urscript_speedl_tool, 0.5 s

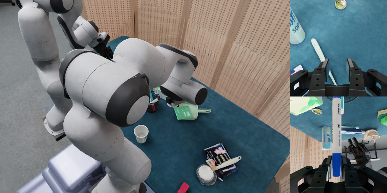R 63 749 738, -44 47 76, -88 -5 -48, 15. L -211 902 1037, 56 81 -15, -18 -5 -98, 29. Camera 1010, 0 77 63, 100 0 0

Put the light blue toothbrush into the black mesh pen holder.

speedl(in_tool([0.000, 0.000, 0.000, 0.00, 0.00, 0.00]), a=5) # right
rq_move(255) # right
speedl(in_tool([-0.009, -0.026, 0.040, 0.36, -0.06, -0.44]), a=5) # left
rq_move(169) # left
